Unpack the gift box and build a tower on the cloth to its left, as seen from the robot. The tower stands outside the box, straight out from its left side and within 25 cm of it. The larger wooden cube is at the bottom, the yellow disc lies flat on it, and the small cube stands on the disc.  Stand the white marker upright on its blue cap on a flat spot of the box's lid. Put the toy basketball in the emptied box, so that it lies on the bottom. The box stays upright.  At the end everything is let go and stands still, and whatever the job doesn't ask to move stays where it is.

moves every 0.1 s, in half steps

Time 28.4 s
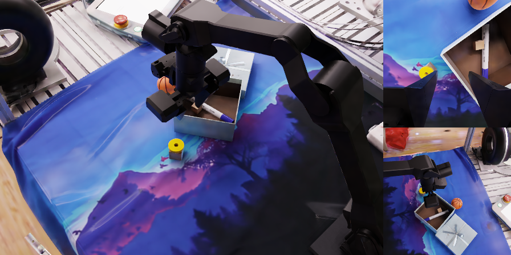C553 R499656381498600504573499569051

R561496594499472498500
R559496581499476498500
R550496563499482498500
R533498536500488500500
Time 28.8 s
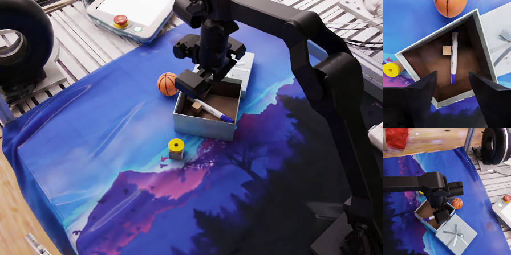C553 R510656395498600503562499579051

R514500515
hold
hold
hold
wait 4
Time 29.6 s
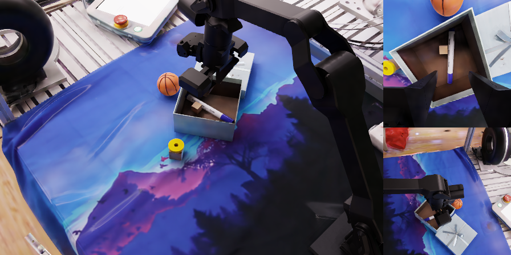C553 R511656396498600503560499580051

R500510500500500500480
R500520500499500498480
R498526501500500500492
R500526500500500500509
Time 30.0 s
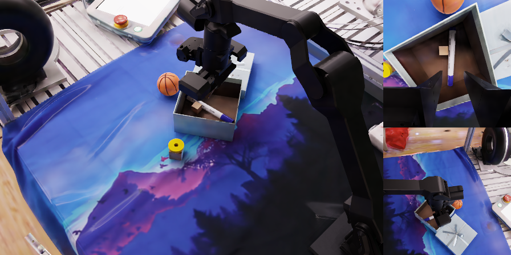C553 R511659396498600502560499580034

R500528500
R500524500
R500526500
R500526500
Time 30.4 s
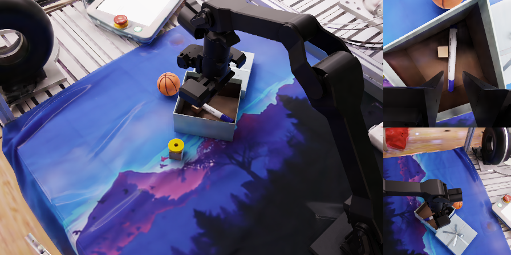C553 R511665396498600502560499580030

R500516500
R500514500
R500516500
R498516501
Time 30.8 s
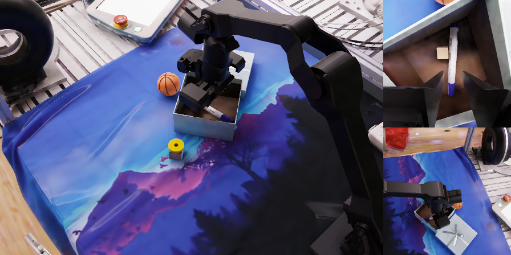C553 R511668396498600502560499580030

R500516500
R500516500
R500514500
R499512503
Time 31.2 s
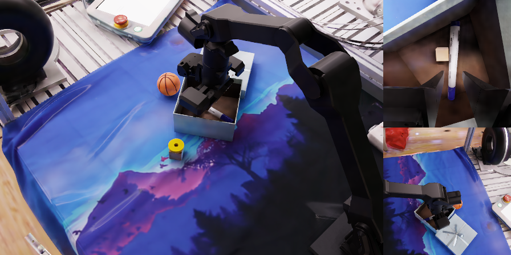C553 R511671396498600502560499580030

R498510501
R500510500
R500508500
R500510500
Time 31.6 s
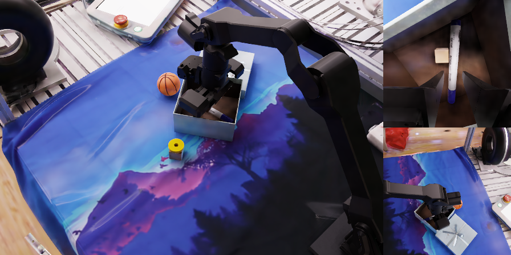C553 R511672396498600502560499580030

R500510500
R498506501
R500508500
R500508500
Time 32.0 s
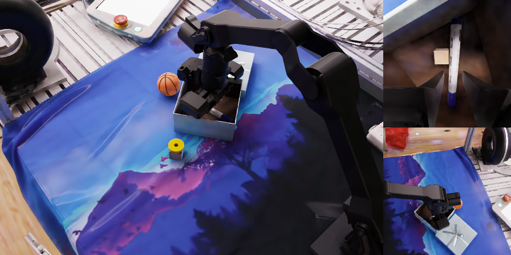C553 R511674396498600502560499580030

R501510502
R500508500
R500510500
R500508500
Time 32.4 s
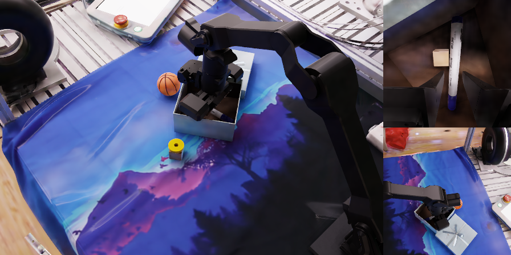C553 R511676396498600502560499580030

R500504500
hold
hold
hold
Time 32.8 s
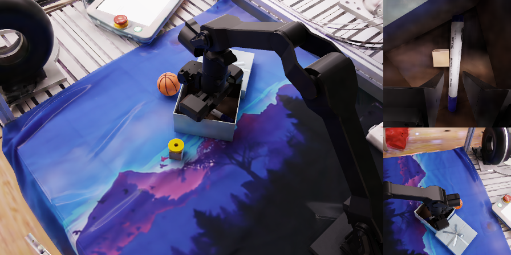C553 R511676396498600502560499580030

R500500500500500500479
R498500501500500500479
R501500502500500500492
hold
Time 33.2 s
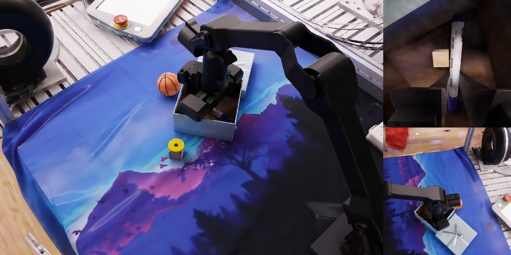C553 R511676396498600502560499580012

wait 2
R499488498
R500478500
R498472501
R501470502
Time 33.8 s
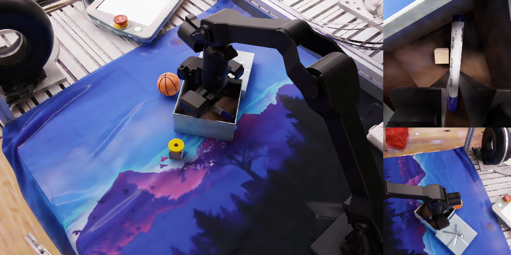C553 R511672396498600502560499580012

R500472500
R500472500
R499472498
R500472500
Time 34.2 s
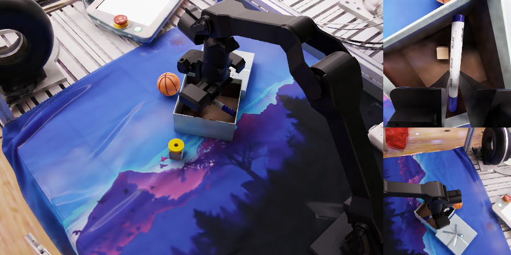C553 R511667396498600502560499580012

R501470502
R500472500
R498472501
R500472500
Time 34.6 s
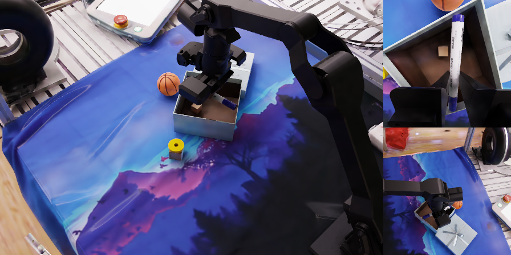C553 R511661396498600502560499580012

R499472498
R500472500
R500472500
R500472500
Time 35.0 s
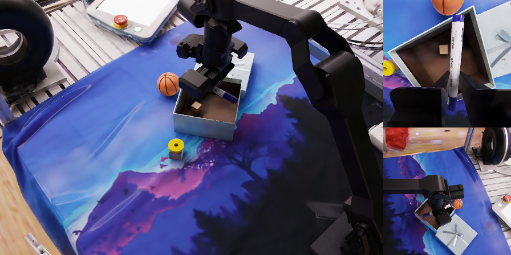C553 R511656396498600502560499580012

R500482500
R500494500
hold
hold
R505494508
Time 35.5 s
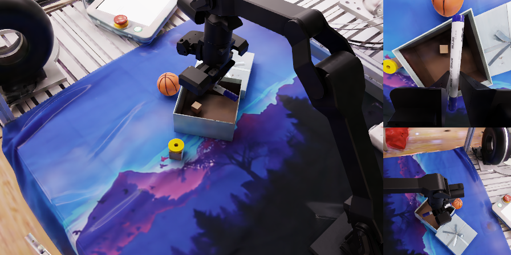C553 R511654396498600502560499580012

R509488518
R511484521
R510484520
R511488521501500502500
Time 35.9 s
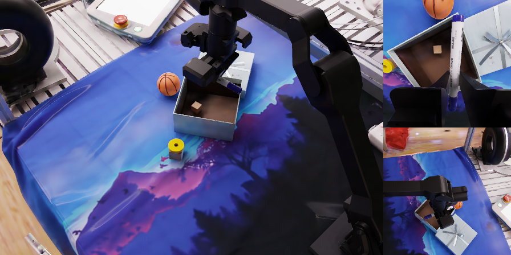C553 R513652400498600502560499580012

R511488521503502501500
R512488523511504502500
R513488525516508502500
R513490525519510504500
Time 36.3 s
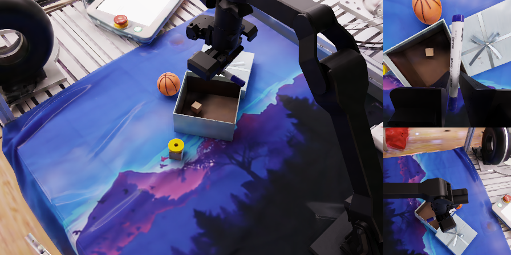C553 R516649405496599510563495578012

R513488525522512505500
R512490526525514505500
R515490526525514505500
R513492525526514507500
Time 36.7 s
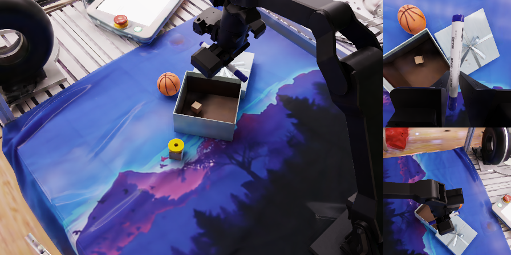C553 R518647409495596527570485570012

R512492526527514509500
R512492526530516509500
R512490526530516509500
R513492525531516511500
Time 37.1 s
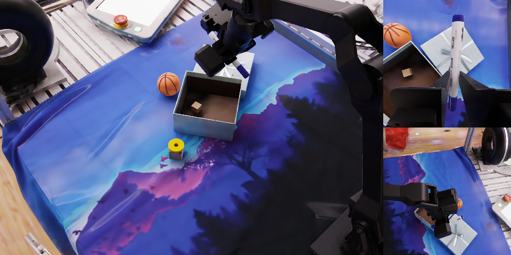C553 R521646415493588546578476558012

R513492525532514513500
R513494525532514513500
R513492525533514514500
R515492526531516515500
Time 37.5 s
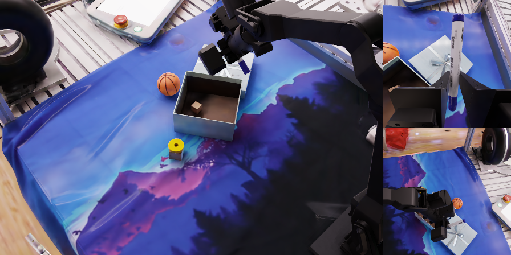C553 R523645419491577563584472546012

R515492526532514517500
R515492526532512517500
R513494525532512517500
R513494525532512517500
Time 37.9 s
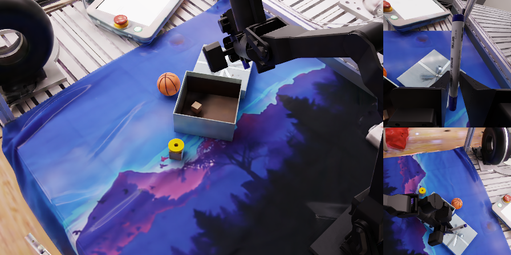C553 R527643425489557582592474530012

R515496524532512520500
R515498524532508520500
R516498525531508518500
R513498525528506518500
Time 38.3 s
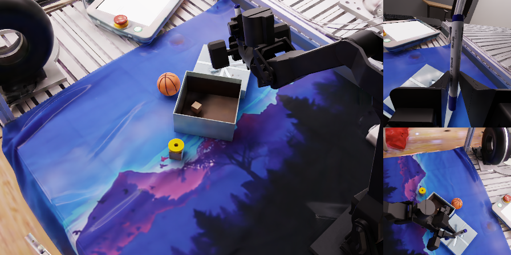C553 R530642430489536593596481519012

R512498523529506519500
R515500524528504518500
R515504524525504517500
R515506524524504515500
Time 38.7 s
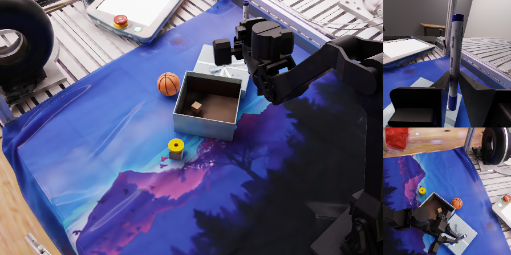C553 R533643435489517598599490513012

R512506523521502515500
R508504512514500510500
R508504512513500509500
R506508513513500509500
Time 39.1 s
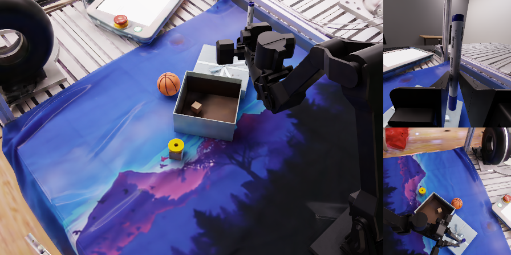C553 R534644438489505599599496511012

R506508513512502507500
R505508511509502506500
R507510510508500505500
R504510509505500504500
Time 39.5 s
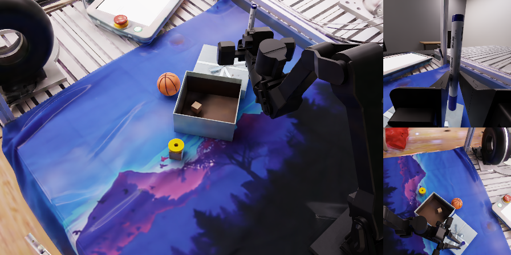C553 R536646440490498599599499510012

R503508508505500504500
R502508506
R502510503
R500508504
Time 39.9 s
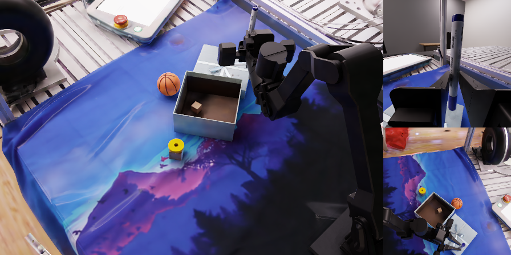C553 R536648441490497599599500510012

R500510504
R499506503
R502504503
R501508502
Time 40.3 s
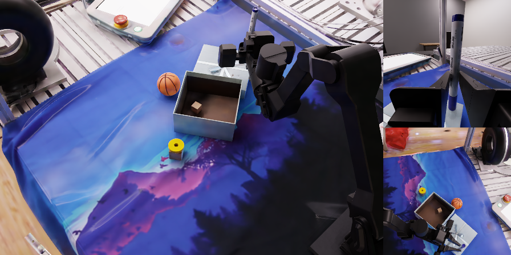C553 R537649441490497599599500510012

R498508501
R499510503
R499510503
R501510502
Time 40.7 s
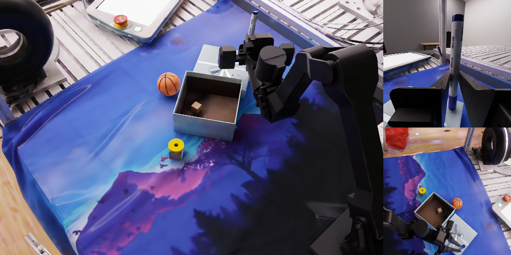C553 R537651442490497599599500510012

R500508500
R500506500
hold
hold
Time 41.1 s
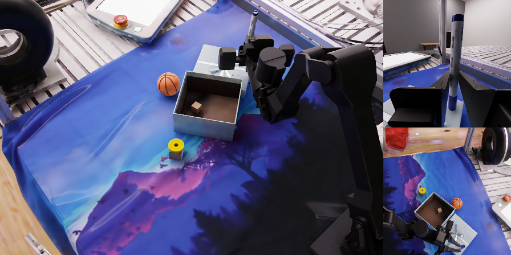C553 R537652442490496599599500510012

hold
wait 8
R498498501500500500540
R500498500500500500540
R500496500500500500540
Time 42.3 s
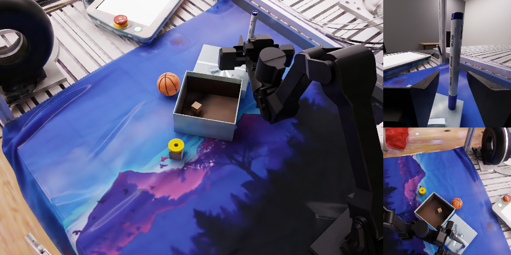C553 R537652442490497599599500510053

R502490499500500500533
R501482494500500500517
R499476491
R502474492
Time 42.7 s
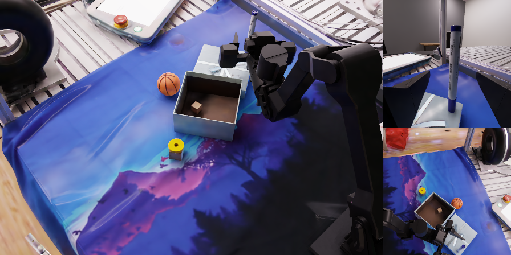C553 R537649441489497599599500511076

R501474490499500498500
R501476490486498490500
R502480489475496483500
R502476489471494481500
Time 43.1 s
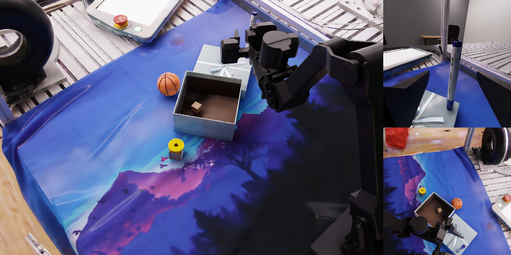C553 R537644439488509599599495513077

R501478487473494480500
R501478487473494480500
R500480486471492481500
R502480484472492482500
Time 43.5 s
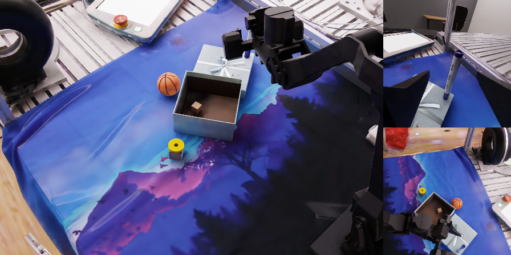C553 R537641437485528595597486519077

R502478484472492482500
R501478483472490482500
R501478483472488482500
R502482482472488482500
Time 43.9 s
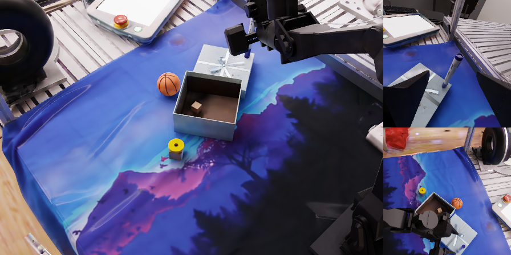C553 R537636433484550585593479531077

R502482482472488482500
R503484479472486482500
R502482477473486484500
R502484477473486484500
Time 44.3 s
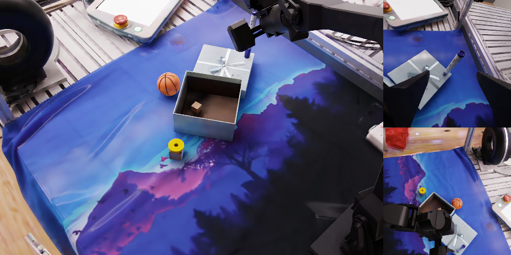C553 R538633429483568572587476543077

R502482477473484484500
R502490484483490492500
R501494494494496499500
hold
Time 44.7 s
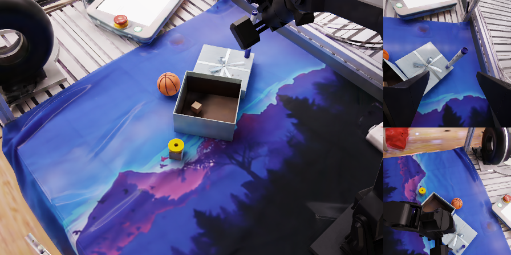C553 R538632426482575563583476551077

hold
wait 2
R488506496497498499500
R461522484488490496500
R430542469474482493500
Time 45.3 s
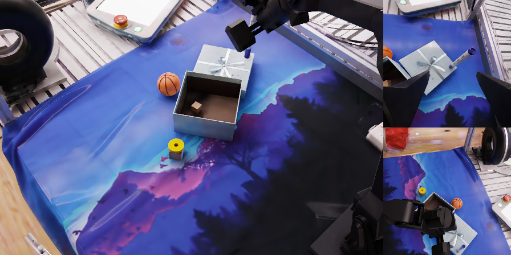C553 R533634425481579558580478556077

R404560448463476491500
R392570429459472488500
R390574414457470485500
R402568406458472482500
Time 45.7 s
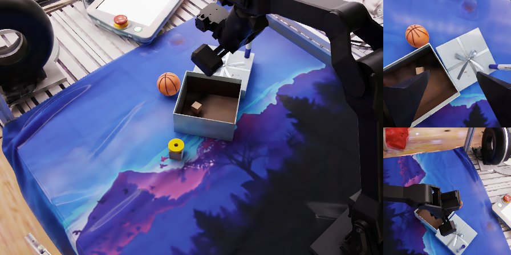C553 R512648410481594530566490575077

R420556409461474484500
R441542424470480486500
R467526452482488490500
R485508481493496497500
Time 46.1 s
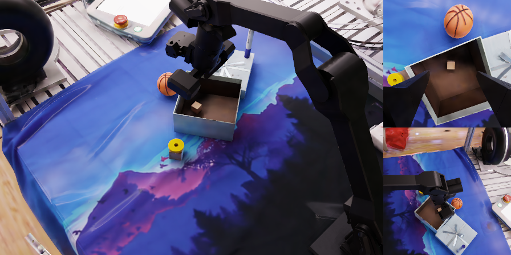C553 R502656397486599510556499583077

hold
hold
hold
hold
hold
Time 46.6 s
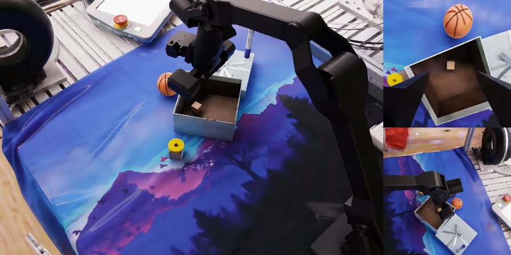C553 R502656397486599510556499583077

R500510500500500500460
R500522500500500500460
R500530500499500498473
R500530500499500498494
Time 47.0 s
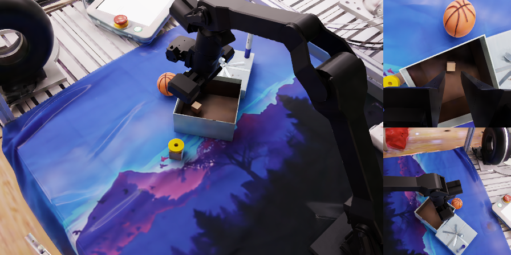C553 R502660397486599510556500583032

R500528500500498500510
R502528499
R500516500
R500516500
